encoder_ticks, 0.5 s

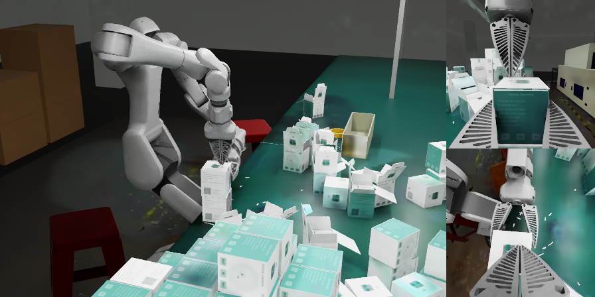R joints 47 -66 -138 -134 44 -36 51, 355 -138 221, -7 30 -95, 98 20 -1, 0. L joints 85 44 41 -102 -30 -15 -44, 333 -122 155, 11 -99 -7, -99 -11 0, 100. Camera 909 -1670 861, -32 88 -34, 94 34 0
2583,1296,473,521,2549,1635,2633,0,3019,2545,2510,887,1712,1883,1552,100

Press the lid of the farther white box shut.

2659,1239,467,556,2519,1672,2750,50,3043,2601,2476,842,1674,1883,1543,120
